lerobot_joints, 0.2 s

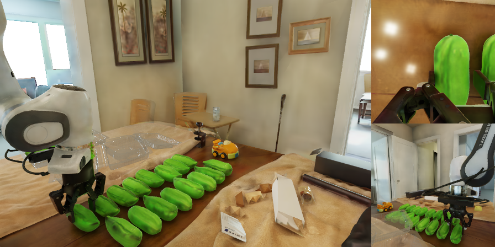R joints 34 4 -10 -160 20 164 85, 348 153 37, -3 10 -99, 98 18 -1, 56. Camera 201 -448 435, 64 72 -27, 75 -66 -2
{"j1.pos": 34.1, "j2.pos": 4.3, "j3.pos": -10.1, "j4.pos": -159.7, "j5.pos": 20.4, "j6.pos": 163.8, "j7.pos": 84.9, "grip.pos": 63}

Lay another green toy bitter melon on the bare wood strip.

{"j1.pos": 34.0, "j2.pos": 4.2, "j3.pos": -10.2, "j4.pos": -160.0, "j5.pos": 20.2, "j6.pos": 164.0, "j7.pos": 85.0, "grip.pos": 64}
